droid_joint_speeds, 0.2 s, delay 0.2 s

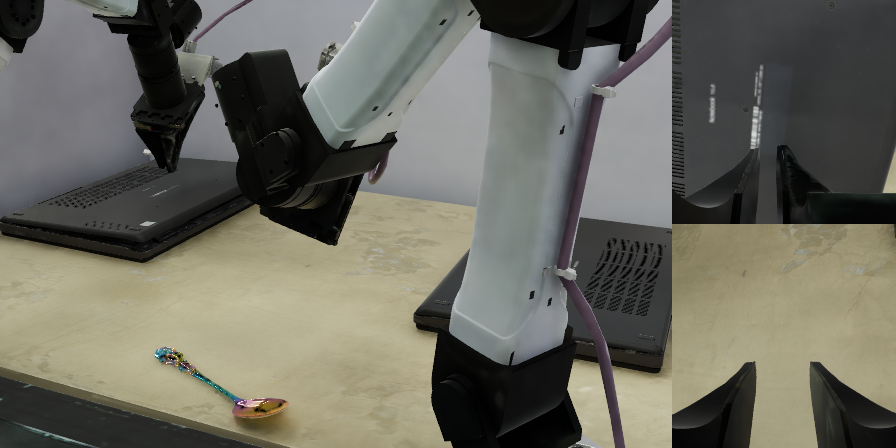R joints 65 83 37 16 52 42, 263 -30 130, 94 14 -32, 5 -96 -28, 32. L joints 3 128 111 -43 -6 0, 522 343 87, 48 13 -87, 9 -99 -9, 9. Camera -503 -410 418, 85 40 -33, 43 -90 0

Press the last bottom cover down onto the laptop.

[0.00, 0.00, 0.00, 0.00, 0.00, 0.00, 0.64, 0.13, 0.22, 0.24, -0.04, 0.10, 0.02, 1.00]
